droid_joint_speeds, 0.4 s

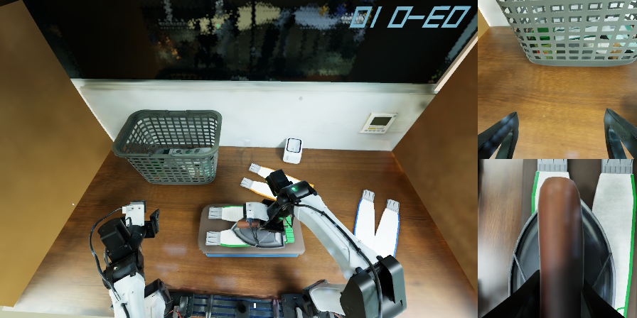R joints 23 80 67 -67 -23 -65, 221 -80 169, -1 43 -90, 100 2 0, 29. L joints 31 36 24 -17 22 16, 257 328 184, 89 10 -45, 8 -99 -7, 74. Camera -63 -19 862, 65 2 -76, 1 -100 -2

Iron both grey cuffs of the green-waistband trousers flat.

[0.09, -0.03, -0.09, 0.10, 0.03, 0.11, 1.00, 0.08, 0.19, 0.20, -0.16, 0.03, 0.09, 0.32]
